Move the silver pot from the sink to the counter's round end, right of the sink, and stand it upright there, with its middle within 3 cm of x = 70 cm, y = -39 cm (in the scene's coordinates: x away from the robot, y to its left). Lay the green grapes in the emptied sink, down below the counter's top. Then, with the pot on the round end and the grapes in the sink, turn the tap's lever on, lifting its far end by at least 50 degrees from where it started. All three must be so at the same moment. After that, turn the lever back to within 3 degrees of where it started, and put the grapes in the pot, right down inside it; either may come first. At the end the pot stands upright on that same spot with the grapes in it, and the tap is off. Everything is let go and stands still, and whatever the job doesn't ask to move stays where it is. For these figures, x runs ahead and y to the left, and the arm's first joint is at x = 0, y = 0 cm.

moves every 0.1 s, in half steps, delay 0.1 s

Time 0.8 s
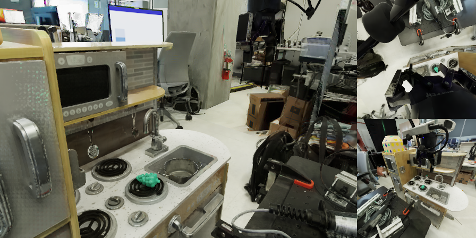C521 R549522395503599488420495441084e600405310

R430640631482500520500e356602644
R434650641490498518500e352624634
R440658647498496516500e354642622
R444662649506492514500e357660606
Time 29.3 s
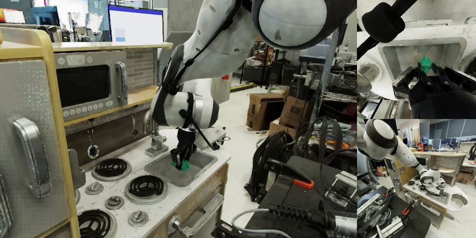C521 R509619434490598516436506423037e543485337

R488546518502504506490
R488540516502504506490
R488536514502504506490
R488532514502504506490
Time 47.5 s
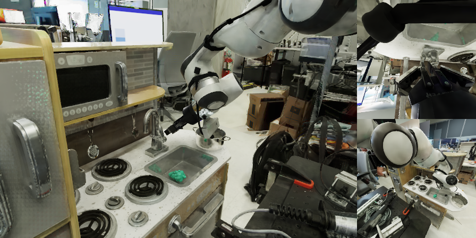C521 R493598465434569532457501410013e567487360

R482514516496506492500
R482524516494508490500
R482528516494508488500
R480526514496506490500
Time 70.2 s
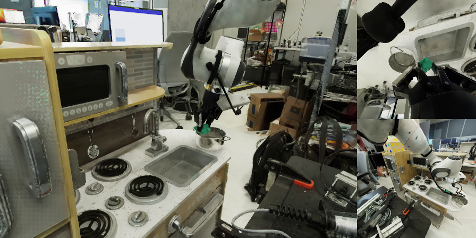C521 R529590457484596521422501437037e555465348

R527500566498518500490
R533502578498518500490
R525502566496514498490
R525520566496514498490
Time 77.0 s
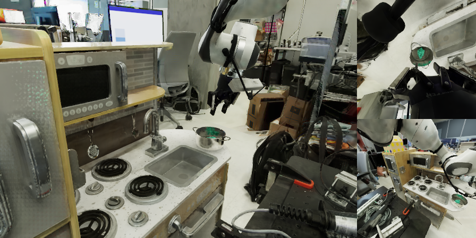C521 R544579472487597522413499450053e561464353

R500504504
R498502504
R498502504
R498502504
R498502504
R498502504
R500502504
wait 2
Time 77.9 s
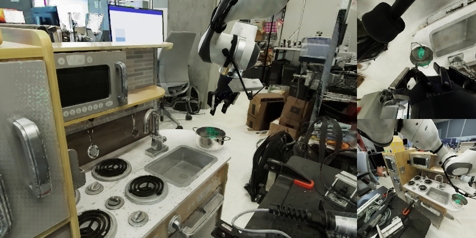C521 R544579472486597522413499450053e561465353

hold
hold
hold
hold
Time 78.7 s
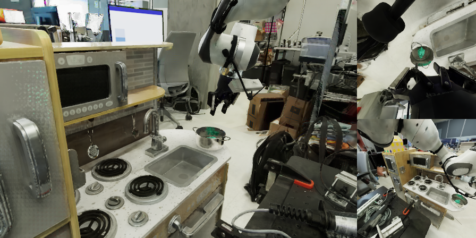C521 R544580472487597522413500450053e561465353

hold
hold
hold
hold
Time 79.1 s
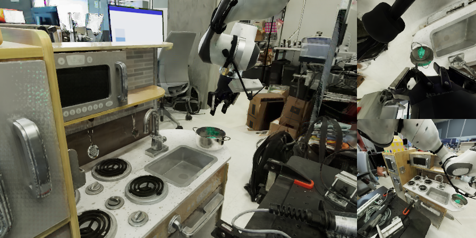C521 R544580472487597522413500450053e561465353

hold
hold
hold
hold
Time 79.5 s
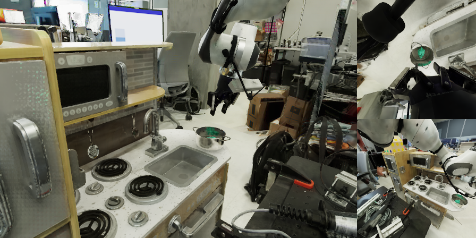C521 R544580472487597522413500450053e561465353

done
